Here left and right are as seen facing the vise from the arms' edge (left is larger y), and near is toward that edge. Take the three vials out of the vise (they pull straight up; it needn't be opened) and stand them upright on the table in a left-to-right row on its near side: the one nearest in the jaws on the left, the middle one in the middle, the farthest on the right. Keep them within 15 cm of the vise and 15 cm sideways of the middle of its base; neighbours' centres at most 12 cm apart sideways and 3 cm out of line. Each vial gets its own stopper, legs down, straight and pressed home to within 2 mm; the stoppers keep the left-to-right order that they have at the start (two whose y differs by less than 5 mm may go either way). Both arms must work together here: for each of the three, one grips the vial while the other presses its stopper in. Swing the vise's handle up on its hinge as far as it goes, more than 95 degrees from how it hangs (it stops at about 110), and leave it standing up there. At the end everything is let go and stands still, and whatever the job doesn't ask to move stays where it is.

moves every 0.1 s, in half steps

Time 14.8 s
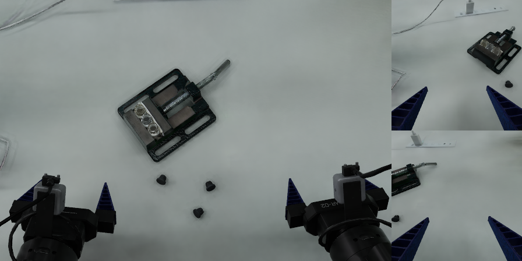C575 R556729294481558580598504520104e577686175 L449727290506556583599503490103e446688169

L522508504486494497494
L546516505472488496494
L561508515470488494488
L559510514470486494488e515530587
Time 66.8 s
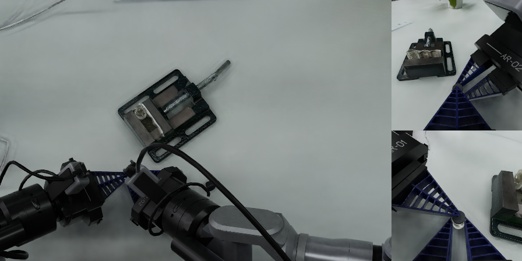C575 R470750297433556550560500580020e574682247 L471743296582537544549496413000e401663226

L498514496
L498514494
L496514494
L496514494
L496514494
L496514494
L496514494
L496514494
L496514494
L496514494
L496514494
L496514494
L496514494
L496500494498500502504
L496484494
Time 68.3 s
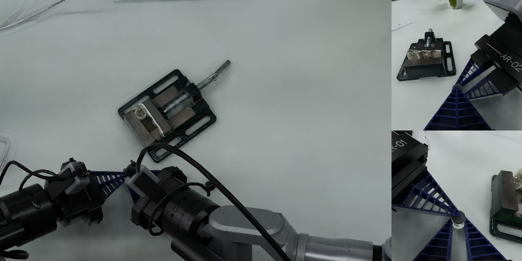C575 R470750297434556550560500580021e574682247 L471743296582537544549496413000e401663226

L494478494
L496476496
R500502500500500500514 L487478491
R500502500500500500513 L477480486
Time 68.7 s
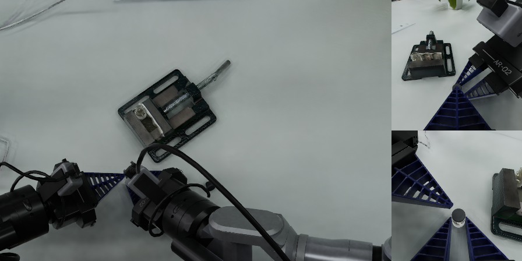C575 R470751296434556549560501580028e574682247 L468738294581538544549496413000e397658224

R498496502502500500507 L485488489
R498492506 L496496496
R506480496
R517468487
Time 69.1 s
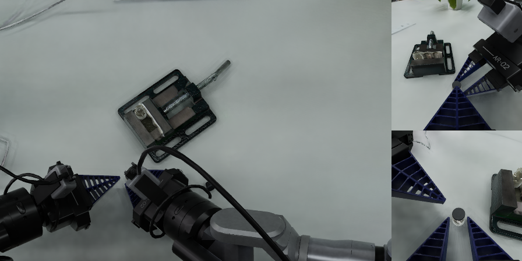C575 R471749295434556550560500580032e576681247 L467737293581538544549496413000e396657223

R521450484
R519436483
R509448491
R515476489495492490500
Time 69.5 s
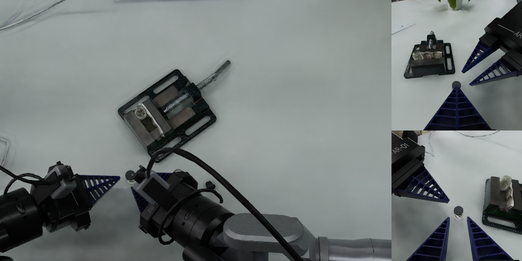C575 R475740292434558548559501580032e582677250 L467737293581538544549495413000e396657223

R529494486490486475500
R533490488490484471500
R531492486490484471500
R531492488490484471500
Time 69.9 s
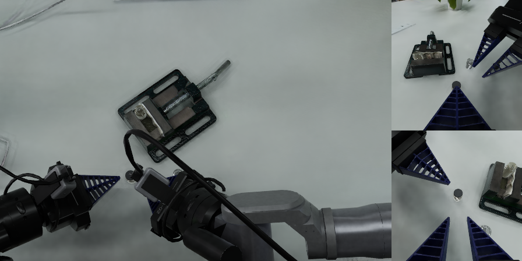C575 R483740288444575535550497586032e582666261 L467737293581538544549495413000e396657223

R533494486490486469500
R535494489490486469500e482460529
R533496486490484471500e480466525
R531496490490486473500
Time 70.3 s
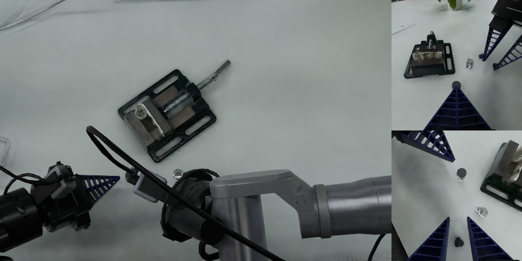C575 R491740284460589522540495592032e578657267 L467737293581538544549495413000e396656223

R533496490490486471500
R531498490490488473500 L488494499
R527498494492490477500 L478490498
R520500496493492481500 L476492500
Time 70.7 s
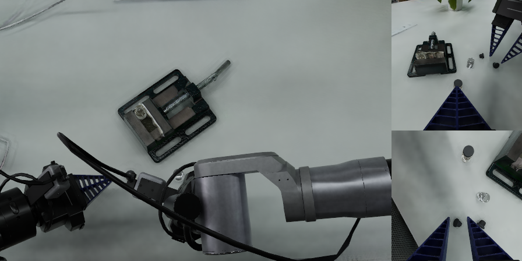C575 R497740281476596511531496595032e572651271 L464736293582538544549496413000e396655223

R516500495493492481500 L488496499
R514500497493492481500
R512500501495492486500
R510500501497494488500
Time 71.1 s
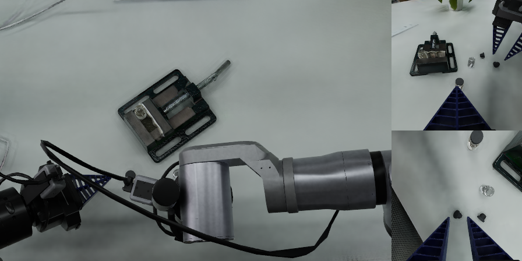C575 R500740280487599505525498597032e566649272 L463736293581538544549496413000e395655223

R510500499495492484500
R510500497492490479500
R510500501493492481500
R506500504499464490500
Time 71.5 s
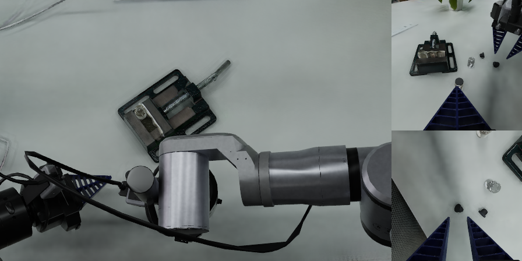C575 R502740279499600500514501599032e560648272 L463736293581538544549496413000e395655223

R502500504500436496500
R500500502502428500500e504502500
R496500500502426502500e508504499
R500500498500428500500
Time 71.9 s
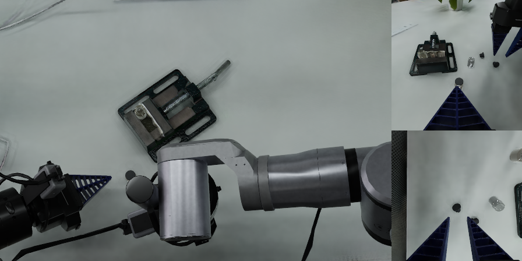C575 R502740279500600500460500592032e560648273 L463736293581538544549495413000e395655223

R500498502500428500500
R500498502500460500500
R500498502502494500500
hold
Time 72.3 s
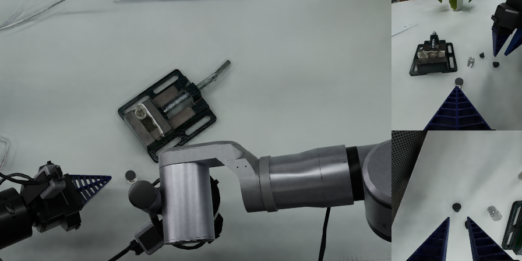C575 R502740279500600500440500580032e560647273 L463736293581538544549495413000e395655223

hold
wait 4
R502528498
R504554494
R507554490
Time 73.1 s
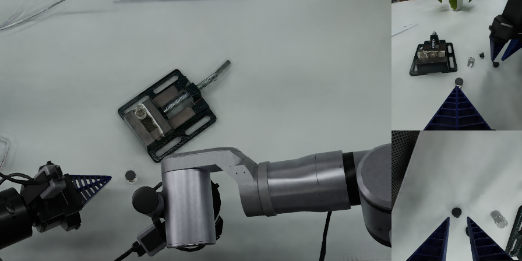C575 R502745279500600501440499580032e560649272 L463736293581538544549495413000e395655223

R502538496
R498524500
R500516498
R500508498500500500494
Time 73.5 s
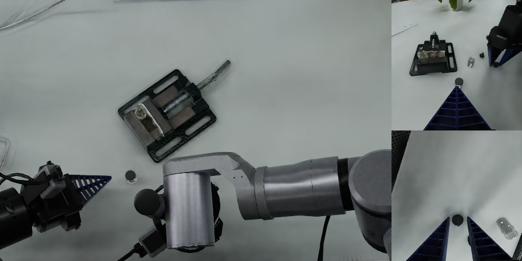C575 R503751278500600500440500580031e559652271 L463736293581538544549495413000e395655223

R500504498500500500494
R498502498498500500488
R498502498498500500488
R498500500500500500488
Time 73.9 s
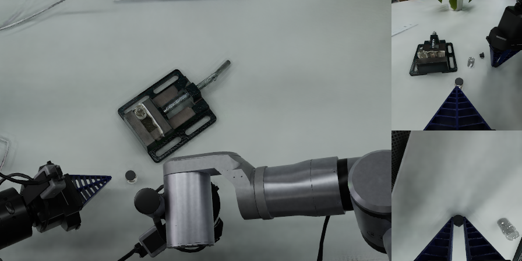C575 R503751278500600500440500580018e559652271 L463736293581538544549495413000e395655223

R498500500500500500490
R498502498500500500491
R500502498500500500494
R500500498500500500504
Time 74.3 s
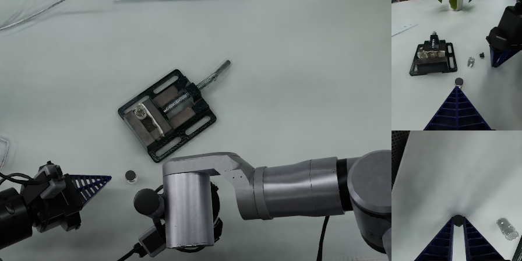C575 R503751279500600500440500580018e558652271 L463736293581538544549495413000e395655223

R500492498
R500482498
R500466502
R500456504
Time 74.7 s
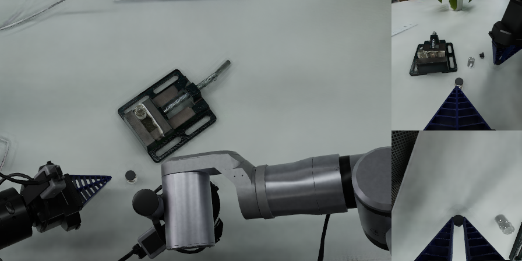C575 R503747278500600500440500580018e559650272 L463736293581538544549495413000e395655223

R500452504
R500452502
R498472502e508494503
R498490502e506506498
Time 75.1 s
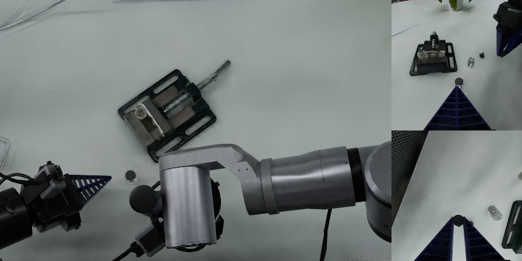C575 R503740278500600500440500580018e561647273 L463736293581538544549495413000e395655223

hold
hold
hold
R500498502500536500500
R500498502500574500500
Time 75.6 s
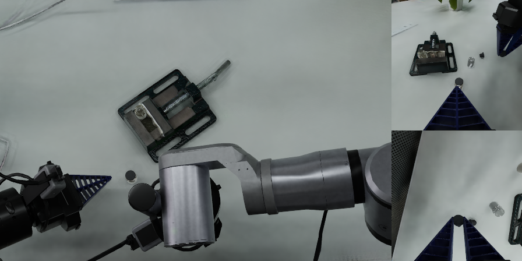C575 R503740278500600500457500590018e561649272 L463736293581538544549495413000e395655223

R500500502500584500500
R500500500500584500500
R500500500500584500500
R500500502500582502500e505530488
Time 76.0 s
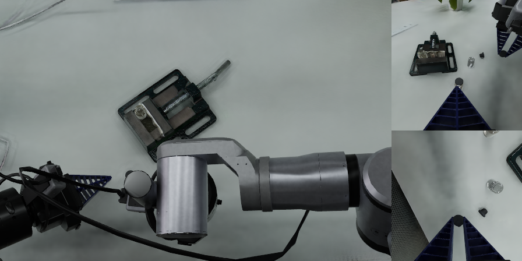C575 R503740278500600500512500599018e560652271 L463736293581538544549495413000e395655223

R503498508505552514500e545528489 L510502499496484506532
R507498509512524525500 L520502498491470509532
R514496507516514529500 L533496488492468505521
R510496503518512529500 L533496492492468505500
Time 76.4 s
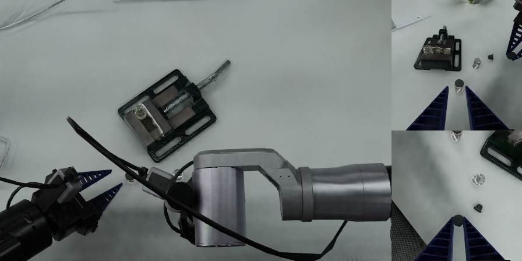C575 R504739281483598512541496591018e575656268 L467737293568546558567495426031e394656213

R512496505518514529500 L531496492489466507500
R512496503516512529500 L531494494491466507500
R514498503514512529500 L527494494492466505500
R512498503514512529500 L524494496492464505500
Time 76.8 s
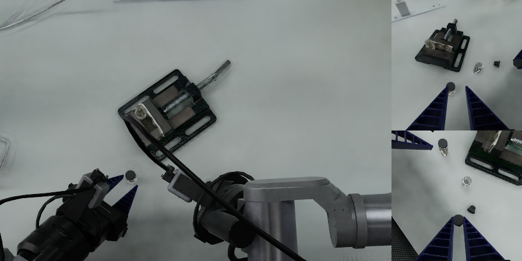C575 R506738284464589527550494586018e591660261 L472737292549554569583496445031e401670197

R514496505516514527500 L524496498491464507500
R514496505516514529500 L524498496491464507500
R514496503516514529500e560532428 L524502498491466507500
R516498505516516527500 L524504498491466507500
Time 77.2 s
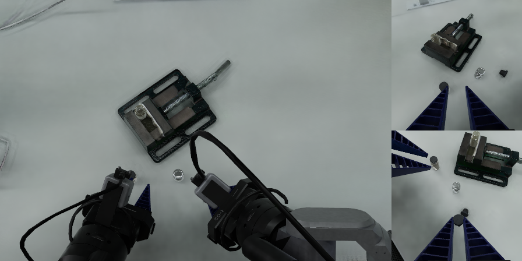C575 R509737286450575543560494580018e604665248 L477737291525561575595499469031e419685188

R512498505514516529500 L526508498494480504500
R516500507514514529500 L528514496496496502500
R515502509514510527500 L520518500500516502500
R517504511514508525500 L524518500504532498500
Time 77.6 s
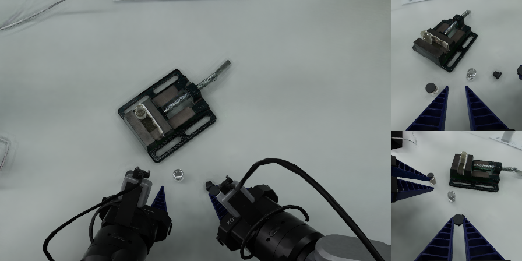C575 R510735288439556556567499574018e611670233 L483740291528562573594499465031e425688189

R515504513510492521500 L514520503506534498500
R513506513507478515500 L514520503504532498500
R515502519506486506500 L506514504504520500500
R509502515506488504500 L506512504504518500500
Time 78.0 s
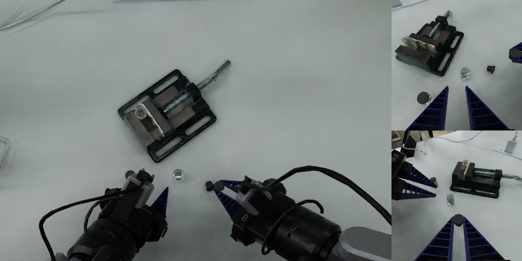C575 R511736290427547551558502581018e615669229 L486743291543559568585499447031e414683196

R503498510505484508500 L510512501502520498500
R509502515506484506500 L504512504502518500500
R507502513506488504500 L506510502502516500500
R505502514506484506500 L506510502504520500500
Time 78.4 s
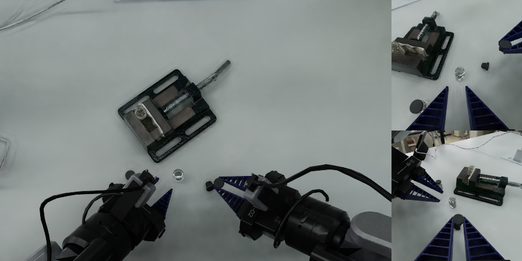C575 R511735291419540543548502588018e615668231 L488745291553557563577499436031e409679203

R503500514507478511500 L506512502504524500500e474470548
R505502518507482509500 L504512502504522500500
R505504512504492504500 L502506502502512500500
R504502506 L498504502
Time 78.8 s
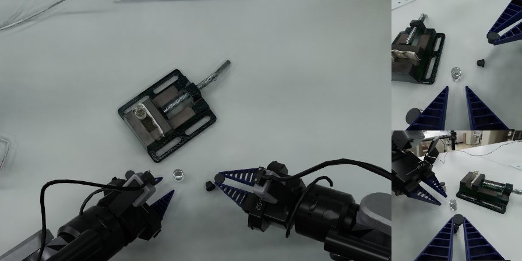C575 R511735293413534535538502592018e613668233 L489746292560556557569500427031e405674211

hold
hold
hold
R476504504 L509508511
R458506505 L517514517
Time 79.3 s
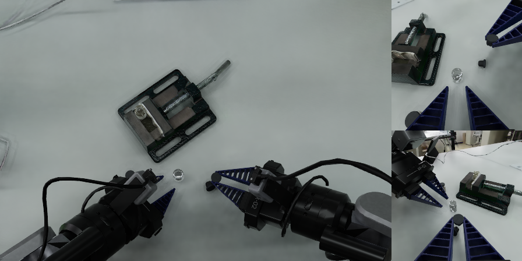C575 R508736294413534536538501592018e612669234 L490747293560556557569500427031e406675212

R454506503 L519514517
R474506502 L509510511
R480506502 L509506509
R480506502 L509506509
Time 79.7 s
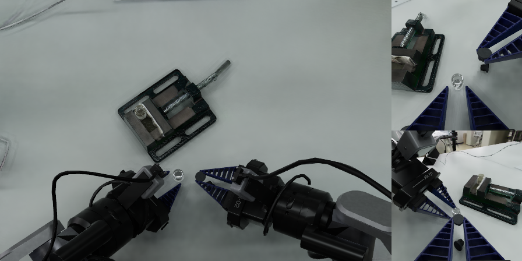C575 R502737294413534536538501592018e608672236 L492749295560556557569500427031e409677215

R480504500 L509506509
R484504501 L508504507
R488504501 L508502505
R492502501 L506502504
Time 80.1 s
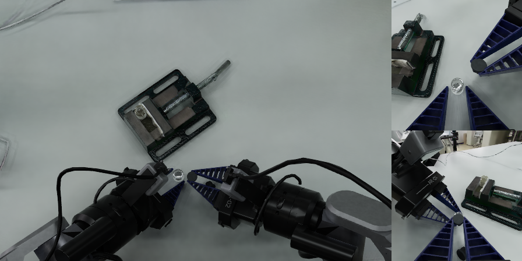C575 R499737294413534535538501592018e606673237 L494750297560556557569500427031e410678216

R496508502 L504504504
R498512500 L504504504
R500514500 L506502502
R502508500 L506500502
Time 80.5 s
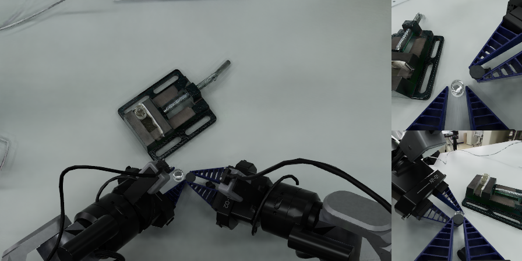C575 R498739294413534535538501592018e604674237 L494750297560556557569500427031e411678217

R502504502 L502500502500500500494
L500502500500500500494
L500502500500500500488
L500500500500500500488
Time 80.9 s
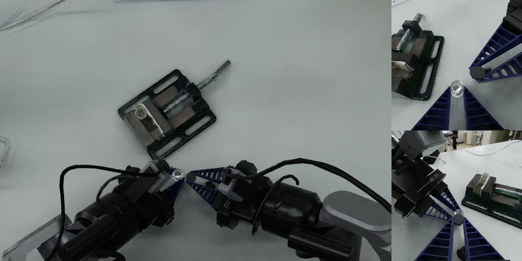C575 R498740294413534535538501592018e604674237 L494750298560556557569500427021e411678217

L502500500500500500488
L502500500500500500489
L500500500500500500494
L498500500500500500494
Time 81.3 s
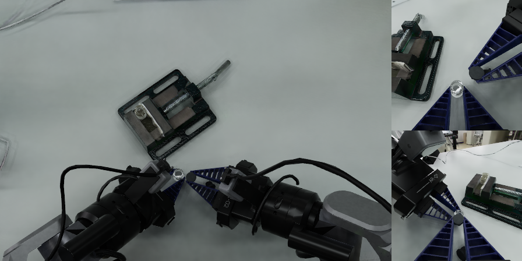C575 R498740294413534536538501592018e604674237 L495750298560556557569500427021e411678217

L500500500500500500494
L500500500500500500504
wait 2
R490500505
R479500508
R477502508
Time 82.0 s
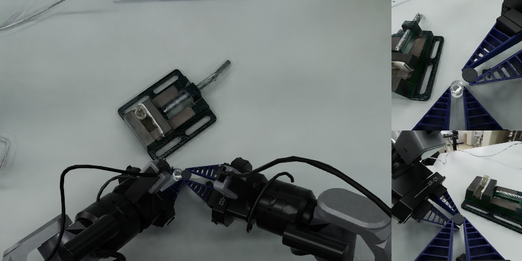C575 R495739296413534536538501593018e602675238 L494750298560556557569500427021e411678217

R483504507
R488504505
R490502505
R490502505
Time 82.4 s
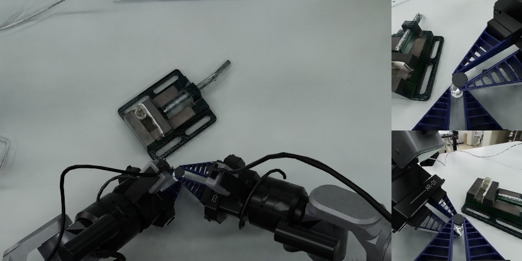C575 R493739297413534535538501593018e600676240 L494750298560556557569500427021e411678217

R494502504
R498508500
R500512498
R500508498
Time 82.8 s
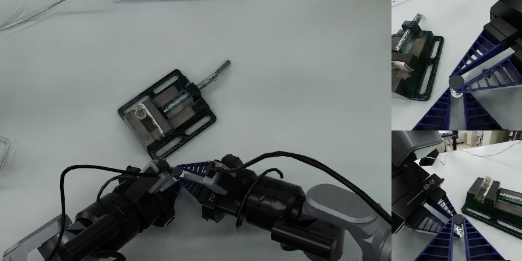C575 R492741297413534535538501592018e599676240 L494750298560556557569500427021e411678217

hold
hold
hold
R500502500500500498490
hold
